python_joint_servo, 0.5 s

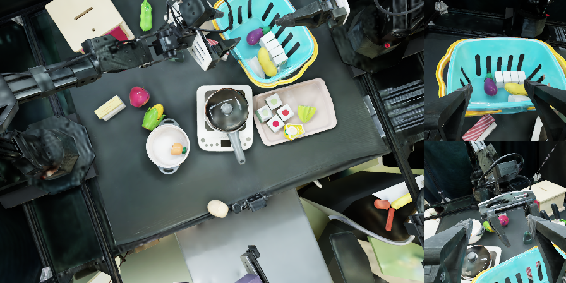R joints -23 -47 60 -64 -20 72, 60 -146 314, 8 99 -8, 98 -10 -20, 66. L joints 12 9 25 25 -12 -28, 101 -73 191, 10 -91 -39, -98 -15 10, 66. Camera -175 61 859, 7 -1 -100, -36 -93 -1
right.servo_j([-0.404, -0.821, 1.047, -1.110, -0.344, 1.264])
right.gripper.move(0.066)
left.servo_j([0.211, 0.156, 0.436, 0.431, -0.216, -0.490])
left.gripper.move(0.066)

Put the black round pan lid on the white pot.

right.servo_j([-0.235, -0.606, 0.892, -0.934, -0.054, 1.048])
left.servo_j([0.114, 0.041, 0.515, 0.387, 0.039, -0.383])
